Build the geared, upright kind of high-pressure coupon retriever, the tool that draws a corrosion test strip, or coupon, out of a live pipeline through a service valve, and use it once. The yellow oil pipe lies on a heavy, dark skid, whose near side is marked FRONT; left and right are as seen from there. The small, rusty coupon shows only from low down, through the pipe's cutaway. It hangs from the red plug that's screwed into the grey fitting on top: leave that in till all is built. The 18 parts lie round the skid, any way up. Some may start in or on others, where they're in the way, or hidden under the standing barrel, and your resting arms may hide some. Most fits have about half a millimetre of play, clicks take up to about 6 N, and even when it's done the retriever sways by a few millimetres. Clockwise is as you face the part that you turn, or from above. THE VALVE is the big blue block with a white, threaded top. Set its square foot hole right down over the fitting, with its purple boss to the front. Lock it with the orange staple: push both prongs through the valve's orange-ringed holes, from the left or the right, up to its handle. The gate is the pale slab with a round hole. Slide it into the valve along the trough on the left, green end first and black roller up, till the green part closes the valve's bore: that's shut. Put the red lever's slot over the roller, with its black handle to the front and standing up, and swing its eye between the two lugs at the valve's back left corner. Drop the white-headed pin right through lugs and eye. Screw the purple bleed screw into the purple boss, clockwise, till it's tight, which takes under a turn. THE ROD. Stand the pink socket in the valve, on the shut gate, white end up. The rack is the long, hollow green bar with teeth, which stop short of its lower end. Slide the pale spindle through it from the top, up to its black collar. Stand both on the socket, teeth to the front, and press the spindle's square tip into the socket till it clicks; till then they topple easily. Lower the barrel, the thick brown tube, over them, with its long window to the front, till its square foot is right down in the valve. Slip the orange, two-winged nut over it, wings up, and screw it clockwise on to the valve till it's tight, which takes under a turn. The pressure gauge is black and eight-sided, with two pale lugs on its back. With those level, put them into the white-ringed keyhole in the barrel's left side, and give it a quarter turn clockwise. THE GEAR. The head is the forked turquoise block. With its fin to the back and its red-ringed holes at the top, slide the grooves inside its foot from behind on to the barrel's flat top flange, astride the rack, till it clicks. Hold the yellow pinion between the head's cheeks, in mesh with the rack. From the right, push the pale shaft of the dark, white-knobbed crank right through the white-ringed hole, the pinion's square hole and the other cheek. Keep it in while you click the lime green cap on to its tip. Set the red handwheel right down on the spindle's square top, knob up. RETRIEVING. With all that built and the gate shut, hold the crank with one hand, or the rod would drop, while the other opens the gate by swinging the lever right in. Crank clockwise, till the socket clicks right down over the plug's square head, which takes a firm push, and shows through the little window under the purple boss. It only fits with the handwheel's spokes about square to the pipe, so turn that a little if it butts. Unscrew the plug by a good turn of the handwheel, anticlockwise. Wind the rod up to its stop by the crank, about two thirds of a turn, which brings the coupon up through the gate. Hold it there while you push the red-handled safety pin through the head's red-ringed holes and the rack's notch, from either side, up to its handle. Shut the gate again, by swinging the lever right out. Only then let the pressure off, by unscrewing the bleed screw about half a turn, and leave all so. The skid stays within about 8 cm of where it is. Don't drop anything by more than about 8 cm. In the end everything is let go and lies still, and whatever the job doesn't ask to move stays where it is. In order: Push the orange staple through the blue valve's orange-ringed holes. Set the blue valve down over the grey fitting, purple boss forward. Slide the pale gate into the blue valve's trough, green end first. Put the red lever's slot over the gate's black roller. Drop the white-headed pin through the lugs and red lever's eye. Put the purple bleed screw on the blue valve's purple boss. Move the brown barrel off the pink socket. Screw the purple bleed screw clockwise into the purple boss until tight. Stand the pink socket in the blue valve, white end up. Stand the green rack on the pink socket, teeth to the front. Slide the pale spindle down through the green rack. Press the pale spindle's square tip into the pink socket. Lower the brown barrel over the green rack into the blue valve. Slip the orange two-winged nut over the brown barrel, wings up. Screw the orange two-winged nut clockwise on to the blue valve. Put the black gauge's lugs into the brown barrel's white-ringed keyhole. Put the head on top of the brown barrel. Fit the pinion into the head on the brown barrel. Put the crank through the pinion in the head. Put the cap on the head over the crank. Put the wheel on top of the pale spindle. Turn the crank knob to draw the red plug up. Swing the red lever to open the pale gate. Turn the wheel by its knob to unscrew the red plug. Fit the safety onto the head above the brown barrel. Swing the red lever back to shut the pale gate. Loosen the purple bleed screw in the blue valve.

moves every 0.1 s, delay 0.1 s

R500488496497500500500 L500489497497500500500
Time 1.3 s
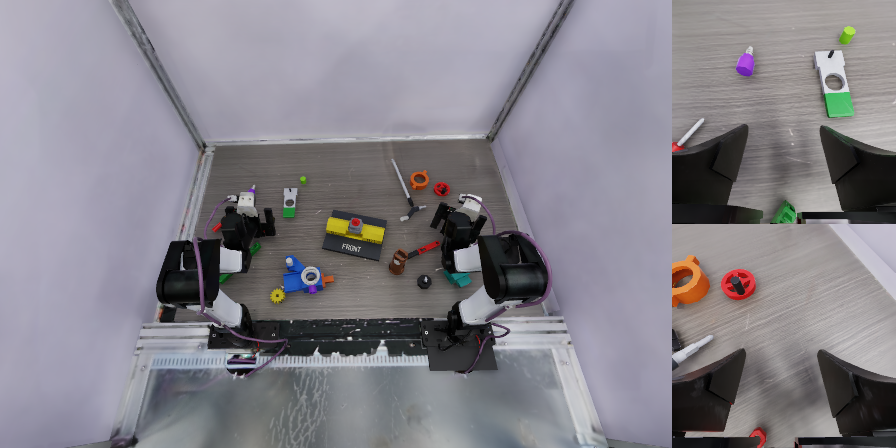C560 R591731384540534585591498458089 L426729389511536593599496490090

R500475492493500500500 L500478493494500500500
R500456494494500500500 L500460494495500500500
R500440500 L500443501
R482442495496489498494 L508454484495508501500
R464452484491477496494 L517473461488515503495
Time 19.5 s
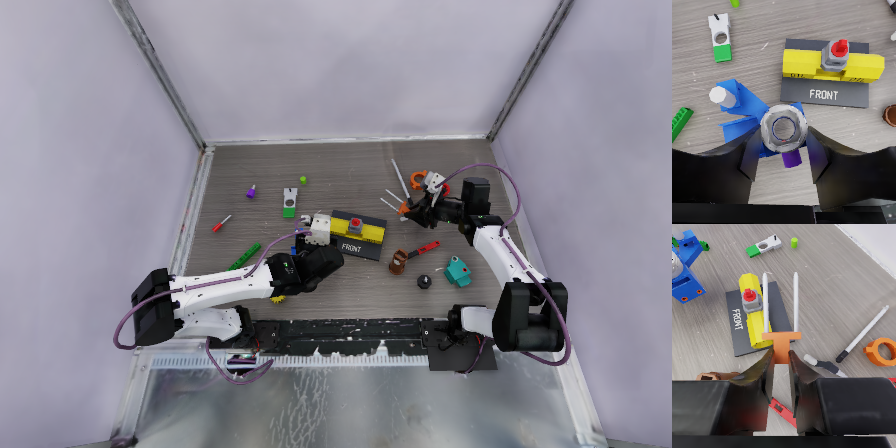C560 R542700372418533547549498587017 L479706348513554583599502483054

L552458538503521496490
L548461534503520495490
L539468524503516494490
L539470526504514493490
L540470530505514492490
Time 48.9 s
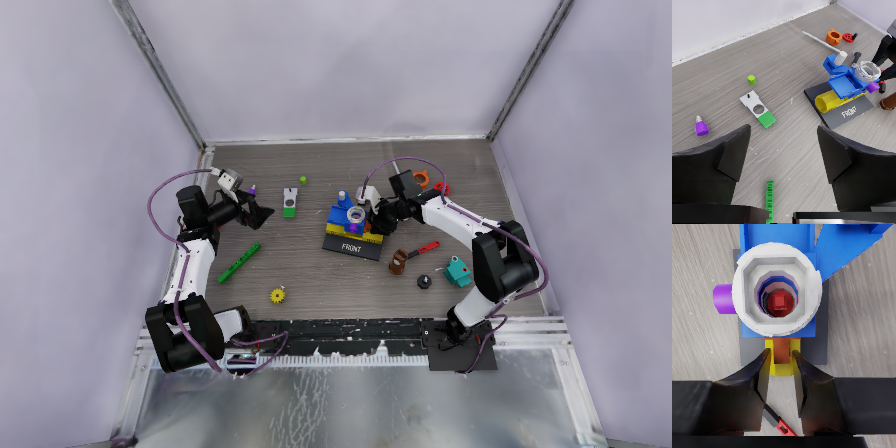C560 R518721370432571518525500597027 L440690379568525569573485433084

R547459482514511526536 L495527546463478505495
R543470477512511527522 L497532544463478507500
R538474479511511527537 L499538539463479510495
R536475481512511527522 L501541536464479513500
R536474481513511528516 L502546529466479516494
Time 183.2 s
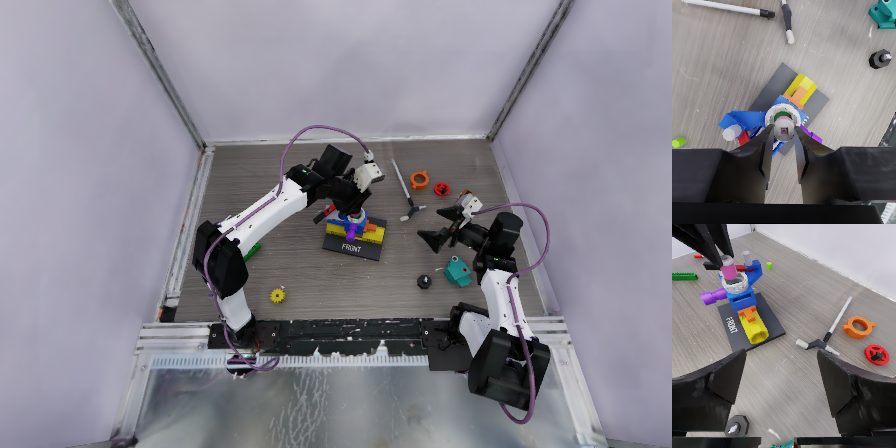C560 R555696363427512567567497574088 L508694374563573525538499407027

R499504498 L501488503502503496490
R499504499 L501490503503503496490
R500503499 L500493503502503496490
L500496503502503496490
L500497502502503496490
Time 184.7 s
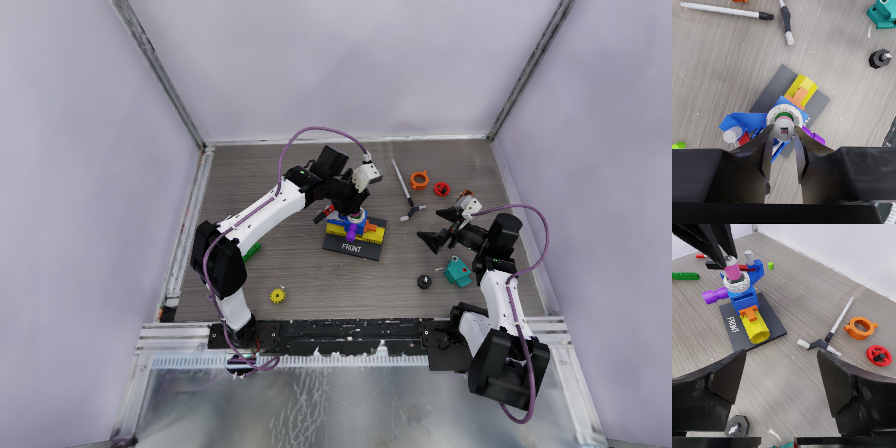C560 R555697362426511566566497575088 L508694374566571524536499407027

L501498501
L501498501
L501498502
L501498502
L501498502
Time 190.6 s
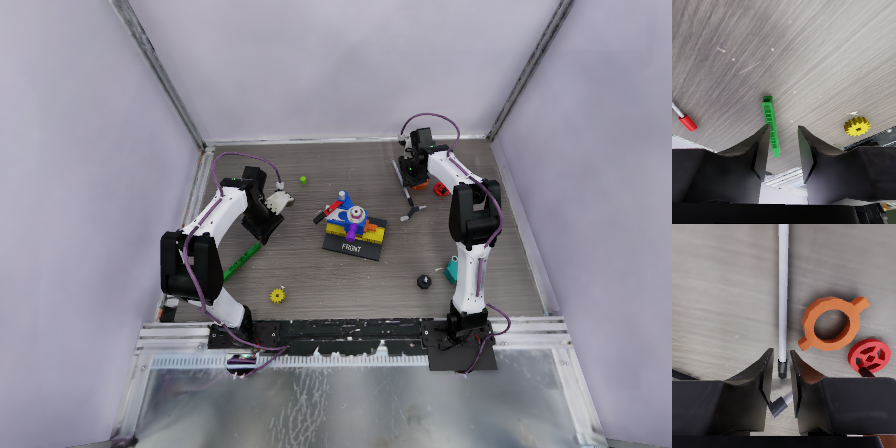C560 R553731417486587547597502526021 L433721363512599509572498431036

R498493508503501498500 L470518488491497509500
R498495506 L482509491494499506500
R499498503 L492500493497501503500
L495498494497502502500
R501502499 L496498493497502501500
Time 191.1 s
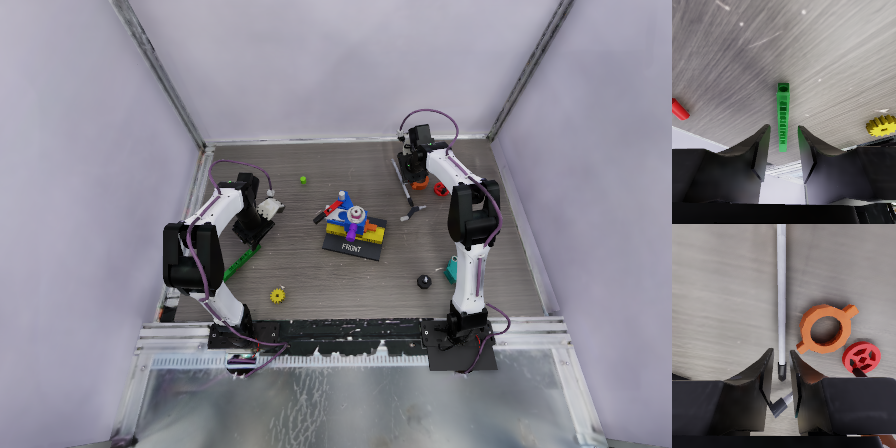C560 R553728420488586550597499525021 L422728361501600501577500436036

L497498493497502501500
L497498493497501500500
L498498494
L498498494
L499498496
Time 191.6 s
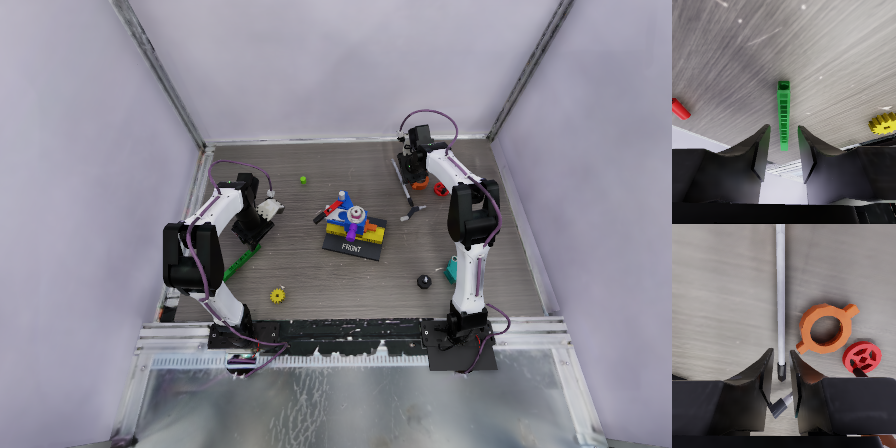C560 R553728420489586550597499524021 L422728360500600501576500435036

L500499498
hold
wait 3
R499505504 L500503502
R498511507501500501500 L500507504502500500500
R498517510 L500510504
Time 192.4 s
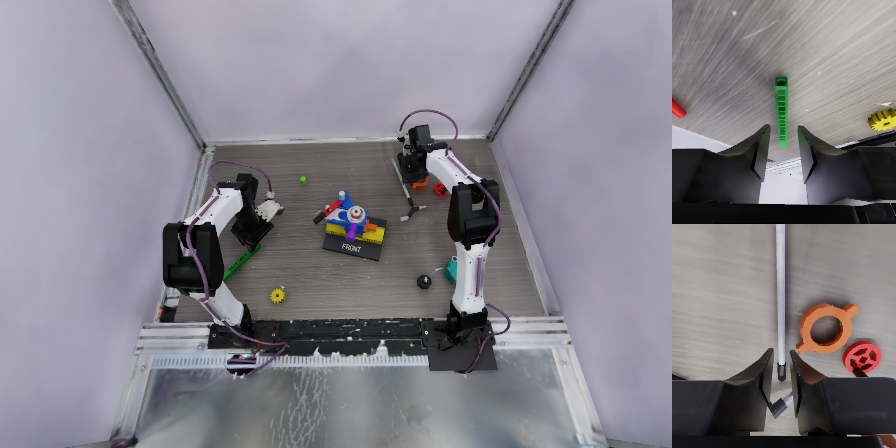C560 R553729420489586549597499524021 L421728359500600499576499435036

R497522513 L500514504
R496523515 L499515504
R496520517 L499516505
R496513516503500501500 L499514504
R496503515504500501500 L499515504
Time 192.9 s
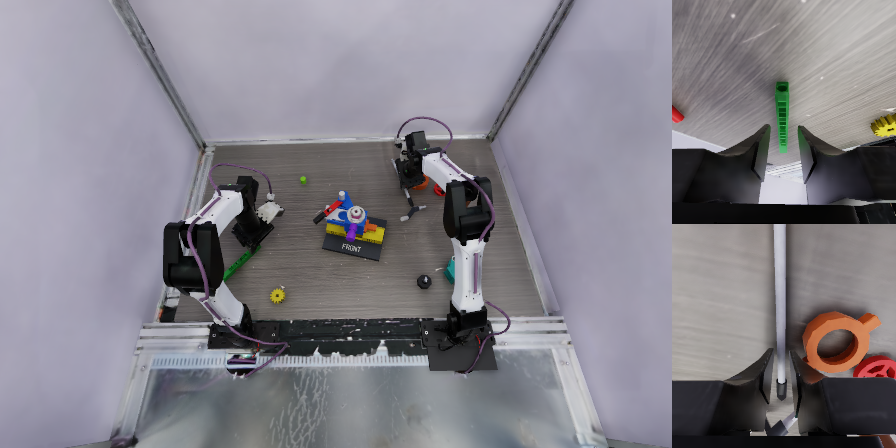C560 R553738421489588547597499524021 L421730359500600500576500435036

R497497513504500501500 L500516503
R498498509503500501500 L500517503
R498499507 L500517502
R498499506 L500515503
R498499506 L500514502
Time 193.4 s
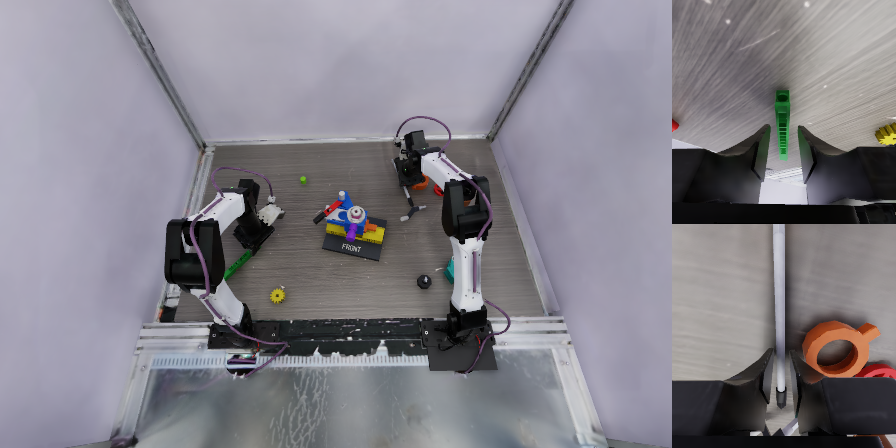C560 R552739423489587548597499524021 L421735359500600499576499435036

R498499505 L500515502
R499500504 L500514501
R499499503 L500512501
L500509502
L500507502
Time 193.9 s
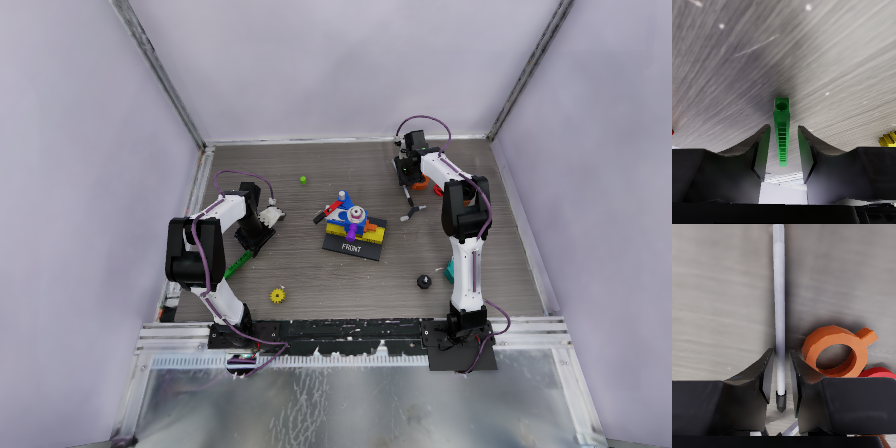C560 R552738425489586549597499524021 L421737359500600500576500435036

L500506501
L500506501
L499506500
L500504500
hold
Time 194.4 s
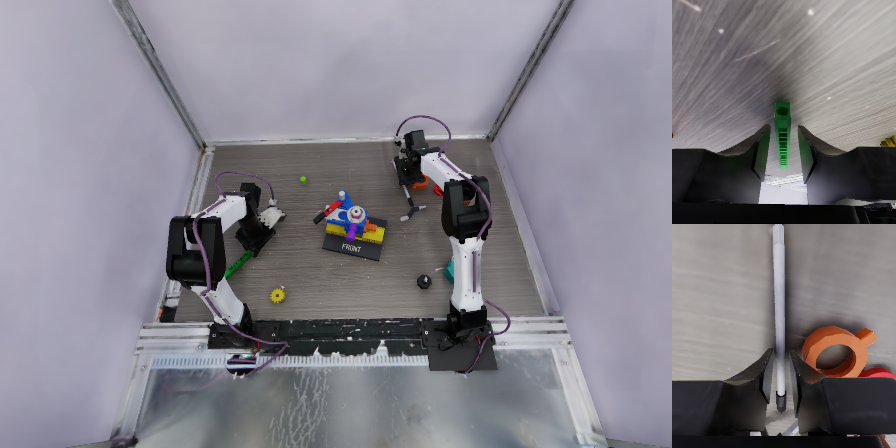C560 R552738425489586550597499524021 L421739359500600500576500435036

hold
hold
hold
hold
L500499500499500500464
L500499500499500500464
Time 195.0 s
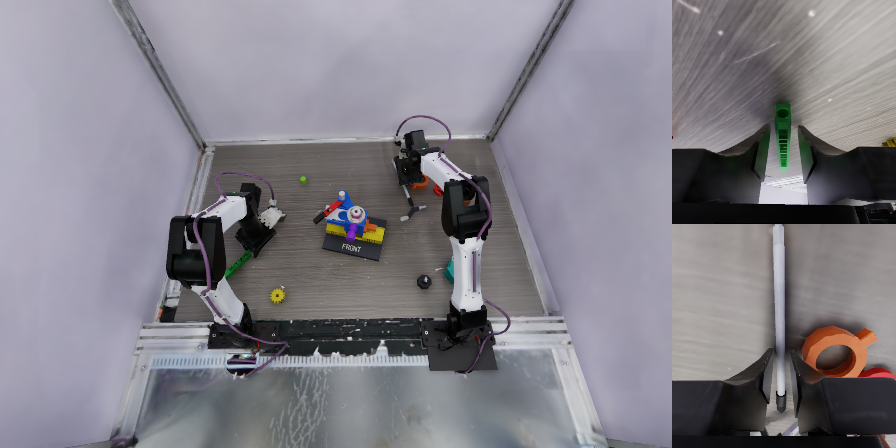C560 R552738425489586550597499524021 L421739359500600500576500435030

L500499500499500500477
L500499501500500500485
L500499501500500500485
L500499501500500500485
R500500499500500500479 L500483501
R500500499500500500479 L500467500
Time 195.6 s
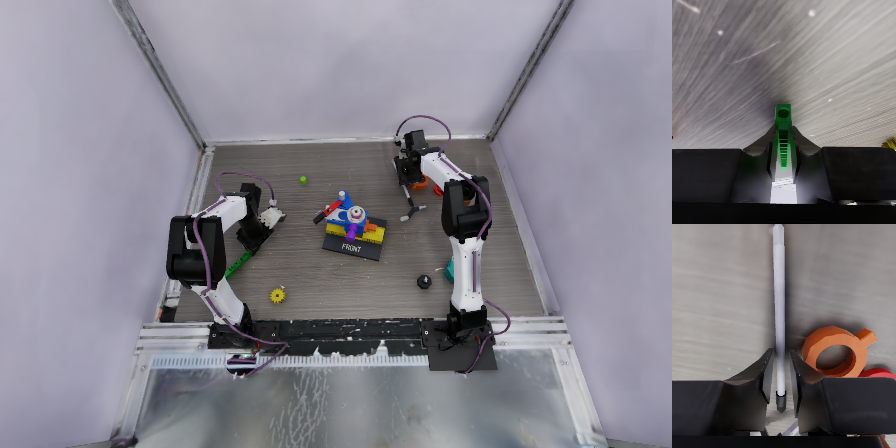C560 R552738425489586550597499524017 L421739359500600500576500435016

R499497499500500500487 L501450498509501490490
R498494498499500500491 L502437496519501480490
R497490498499500500491 L516429492526501473490
R496486498499500500491 L532429490529503471490
R496485497 L552439490526505471490
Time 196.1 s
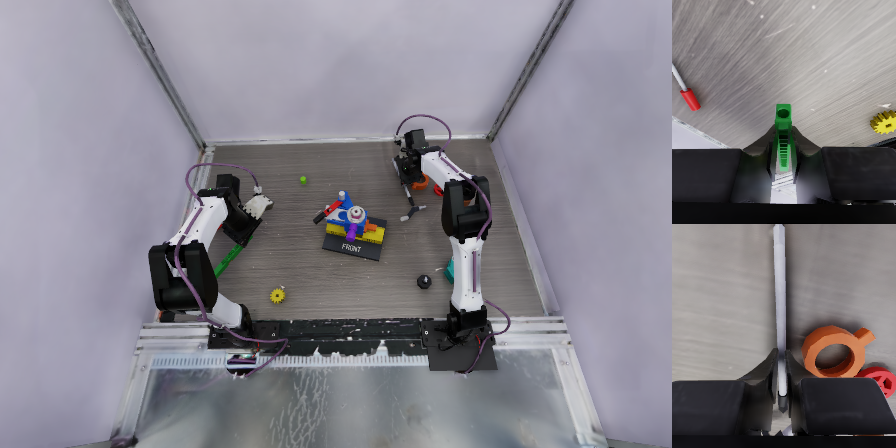C560 R552737425489586550597499524009 L419720360512597519578502437016

R495486495 L562448492524505470490
R494485495 L567450497523503471490
R493483495 L570448502524502471490
R491484497501484500491 L572444508526501471490
R490486496501469499491 L573442512526501470490
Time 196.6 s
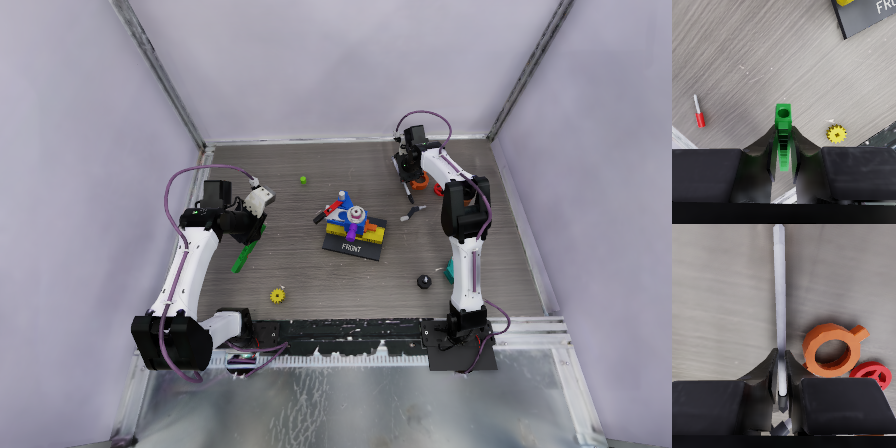C560 R551734425488587549597499524009 L438700358538580546575501434016

R487488492501458499491 L572441514526500471490
R486488489501453499491 L571440517527500471490
R483492483501452499491 L570439520527499472490
R482496478499451499491 L566437522527497473490
R480499475499451499491 L566435525527496474490
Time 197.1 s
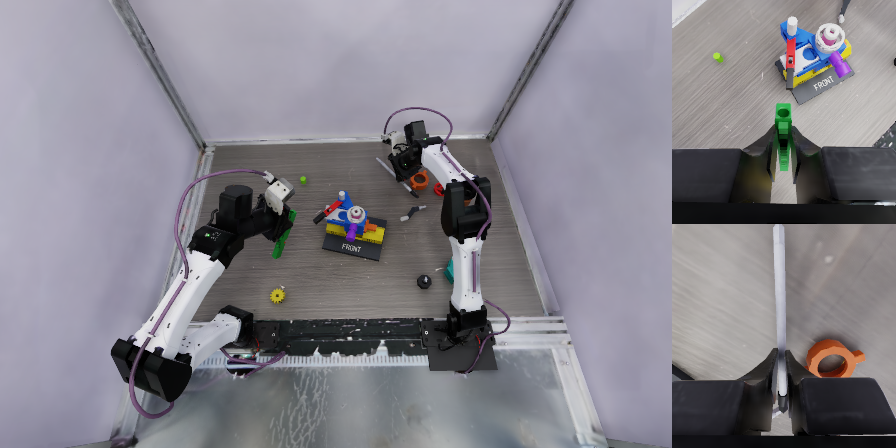C560 R546730423470586541578498562009 L464684360560553560571499430016

R479498474499451500491 L566434526527496474490
R478499472498451500491 L566437527525496474490
R476500469498451500491 L564440528523497474490
R473502468497451501491 L560443529521497476490
R470504465497451501491 L557442529520497477490
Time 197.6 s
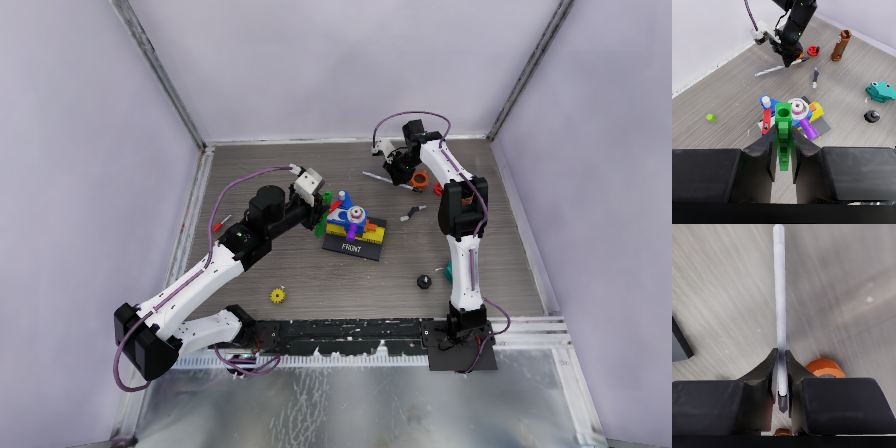C560 R542729419455587522537496593009 L490672366569527567569501428016

R471507467497454502491 L551437527520498478490
R474509468497457502491 L547432527519498478490
R478512471496464502491 L531439518516499480490
R482513475496470502491 L517449510513499483490
R487509478496479502491 L509455502512500484490
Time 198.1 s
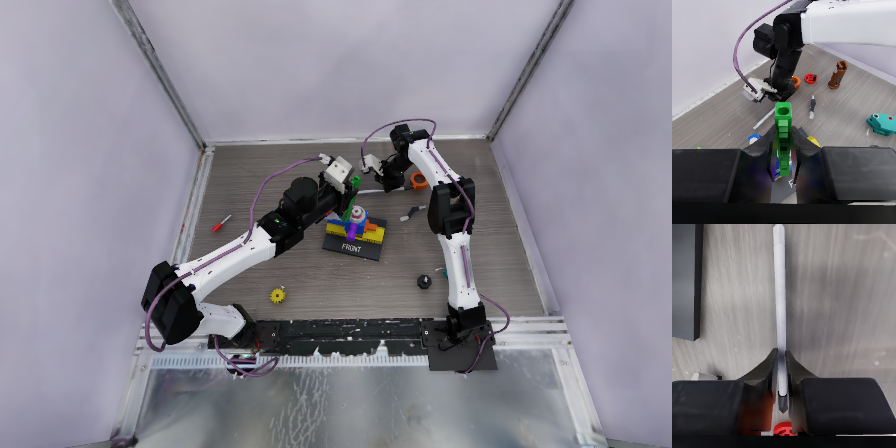C560 R533733413452588500491495600009 L506669376570516570570502429016

R491504481496486503491 L508459501512500484490
R493499485496491503491 L508466500512500485490
R494497487496494503491 L507476500510500486490
R494497487496496503491 L506483498508500489490
R494498487495496503491 L505486497506501491490
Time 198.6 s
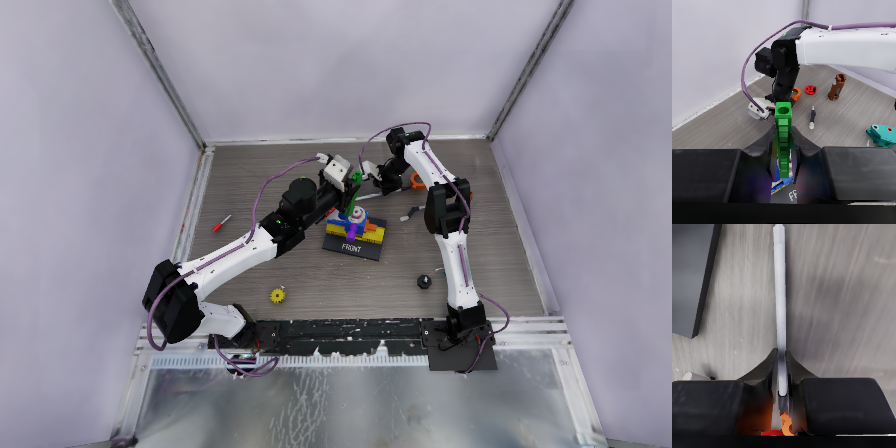C560 R532735412452588494479495598009 L507666377570508571571502430016

R495499488495497503491 L505482497505501491490
R496499490496498502491 L505479496505501491490
R497500494 L505480496505501491490
R498500498 L505481496505501492490
L504482496505501492490
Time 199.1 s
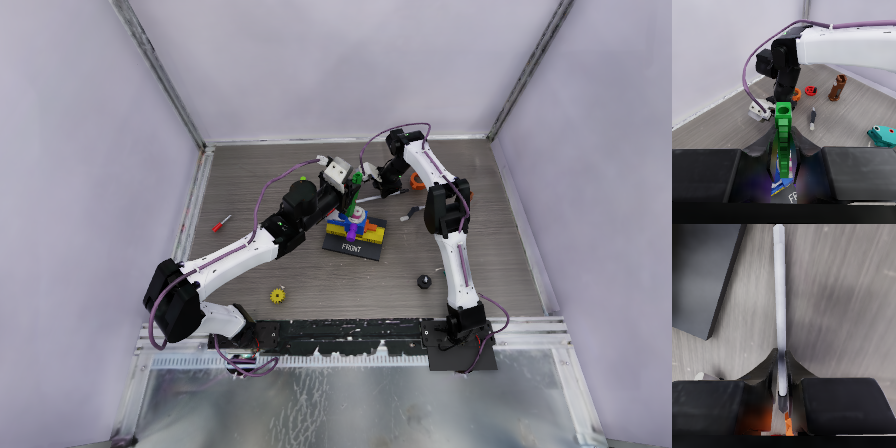C560 R531734408450586489476499597009 L507667377570507571571502430016

L503484496504501493490
L503484496503502494490
L503485496503502495490
L503485497502502495490
L503486497502502496490
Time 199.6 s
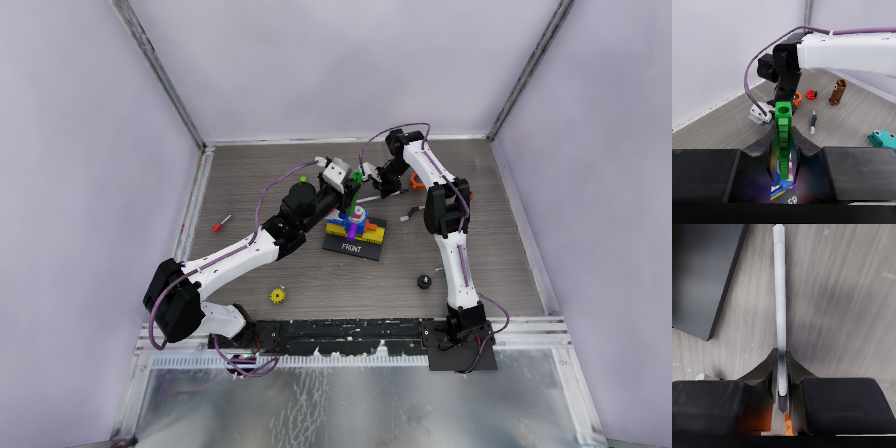C560 R530734408450586489476499597009 L507666377569504572572501431016

L502488497502502496490
L502491497501502498490
L500496499
L497504503500499503490
L496507504499498504490
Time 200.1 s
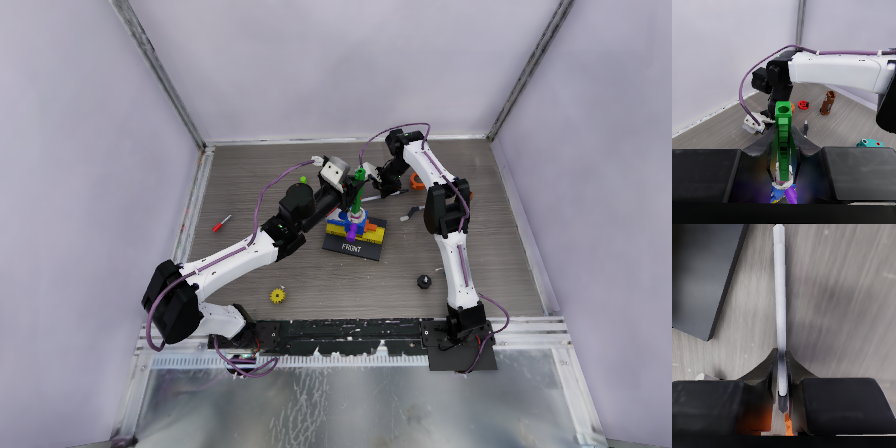C560 R530734408450586489476499597009 L509661375572496570570498428016

L497507504499498504490
L497507504499498504490
L498506503499498504490
L498504503500498503490
L499501502
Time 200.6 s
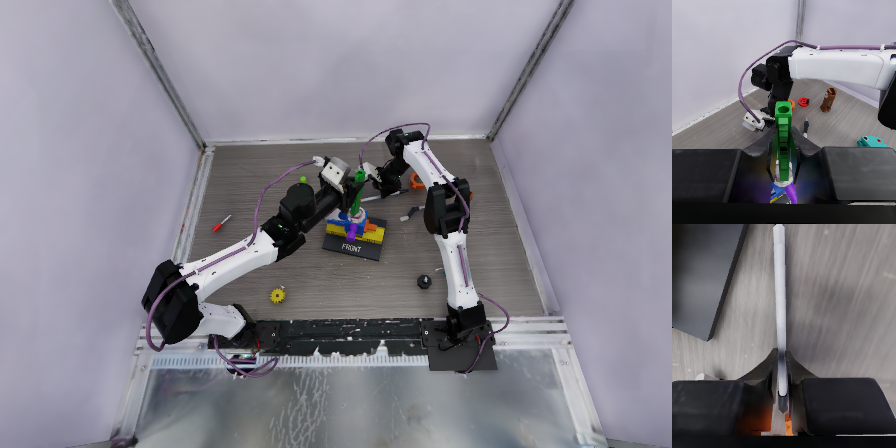C560 R530734408450586489476499597009 L509662375572499570570498428016

L499500503
L499499502
L499499502
hold
hold
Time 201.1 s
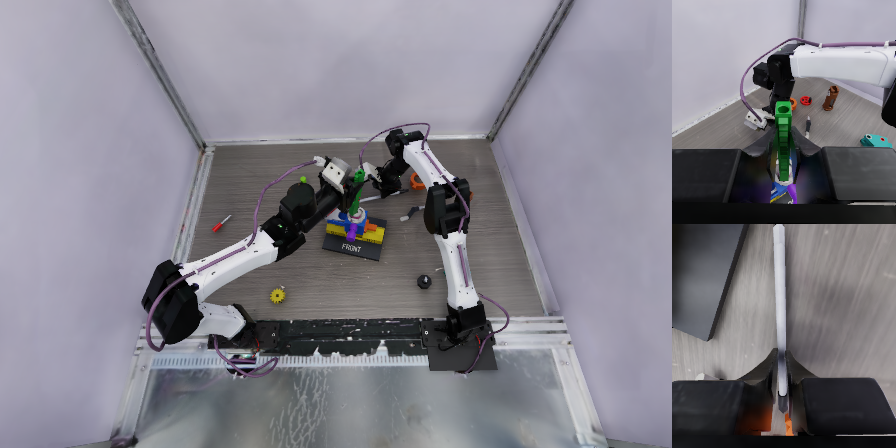C560 R530734408450586489476499597009 L509662375571500570570500429016

hold
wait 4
R501503501
R501506502501501499491
R501508502
R501509503
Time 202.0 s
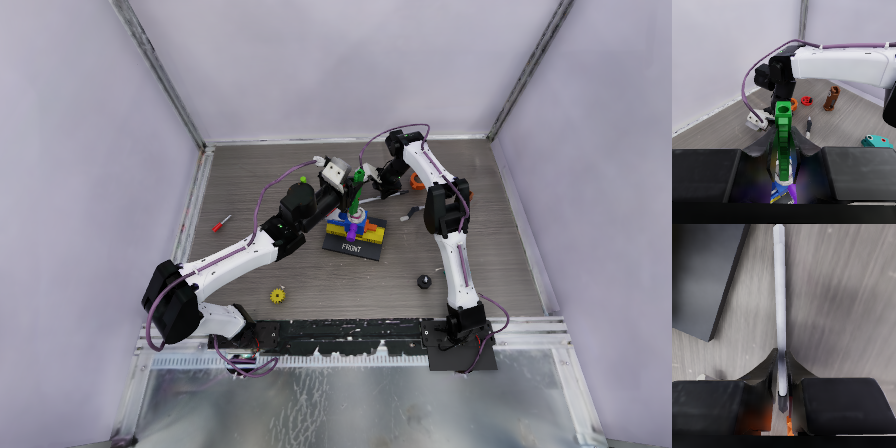C560 R530735408450586488476500597009 L508662376571500571571500429016

R500506505
R499504505503501500491
R499501505503500500491
R499499505
R499499505503500500515
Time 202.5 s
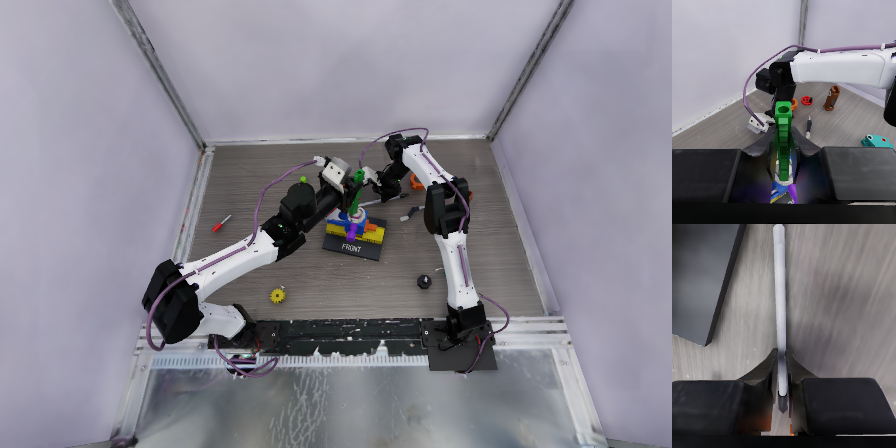C560 R531738407451586487477501597009 L508663376571500571571500429016

R499499505503500500515
R499499505503500500514
R499498505
R499497505
R499497505
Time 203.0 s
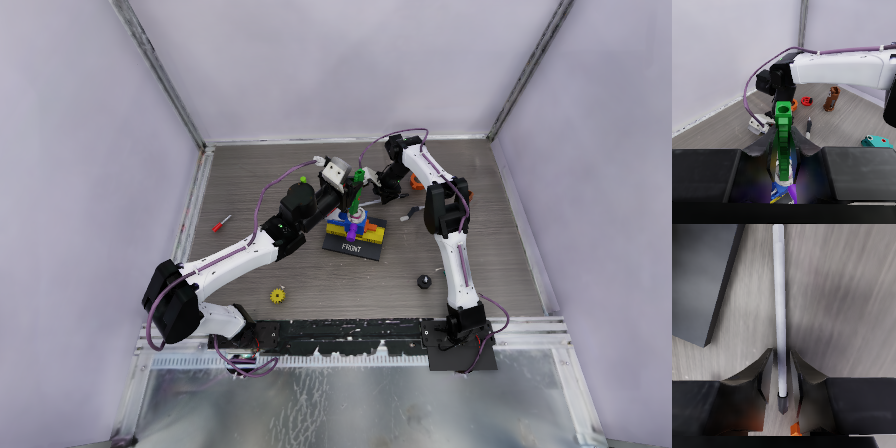C560 R531739407451586487477501597023 L509662376571499571571500429016

R499497504
R501494501
R503492498
R505489498
R506486498
R508483499
R509480500
R510478500
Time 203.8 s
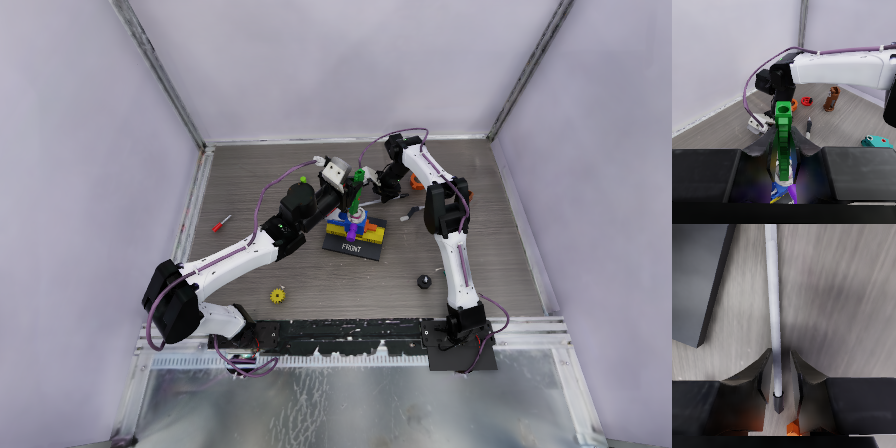C560 R531739408451587489477499597023 L509662376571499571571500429016

R509475501
R509475502
R511474503
R511474504
R511476504
